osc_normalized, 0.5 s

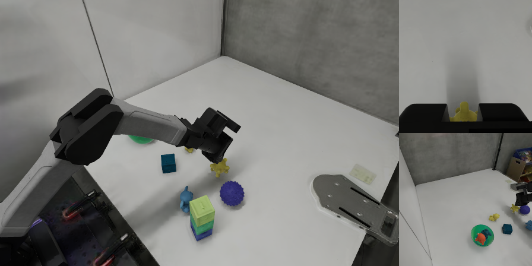R 584 -111 113, 69 -9 -72, -12 -99 1, 6. Camera 172 -414 721, 52 51 -69, 70 -71 0

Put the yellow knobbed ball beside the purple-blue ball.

[-0.036, -0.025, -0.106, 0.004, 0.044, 0.003, 1.00]
